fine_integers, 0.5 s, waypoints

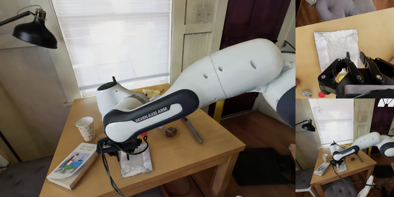R 775 126 31, -2 -1 -100, 83 56 -2, 36. Camera 469 435 536, 42 -78 -47, -89 -45 -6
77537,12612,3077,-14673,-27663,216,3638

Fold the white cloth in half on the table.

78243,12800,1694,-14734,-27715,116,3600
